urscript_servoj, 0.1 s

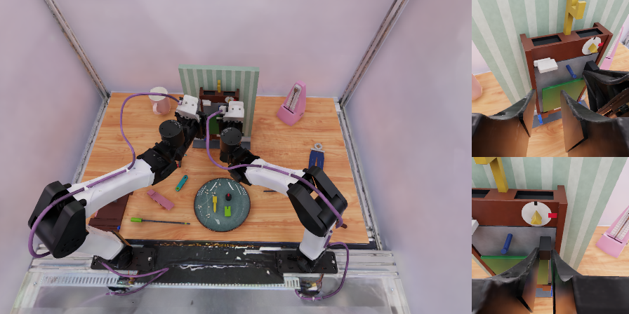R joints 45 102 63 44 46 -3, 438 -43 255, 100 -2 5, -2 -100 1, 14. L joints -38 85 57 27 -18 -1, 407 52 282, 94 -34 -4, -34 -94 0, 33. Camera -120 -49 917, 50 -1 -86, 1 -100 2
servoj([0.7902, 1.7858, 1.0974, 0.7672, 0.8069, -0.0504]) # right
rq_move(214) # right
servoj([-0.6653, 1.4899, 0.9900, 0.4771, -0.3206, -0.0106]) # left
rq_move(157) # left

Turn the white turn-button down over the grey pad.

servoj([0.7795, 1.7843, 1.1039, 0.7440, 0.7795, -0.0305]) # right
rq_move(255) # right
servoj([-0.6680, 1.4949, 1.0026, 0.4925, -0.3291, -0.0021]) # left
